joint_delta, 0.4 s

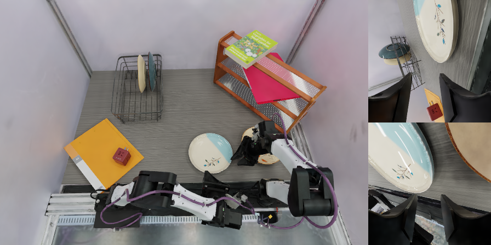R joints 0 66 29 -39 -29 30, 164 -208 58, 20 48 -85, -40 -76 -52, 37. L joints -102 125 81 -48 -67 -2, 80 -69 79, 90 -17 -40, -39 9 -92, 39. Camera -194 16 980, 52 1 -85, -2 -100 -2

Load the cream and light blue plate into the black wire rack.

R535556473612511538501 L518539485581504540501
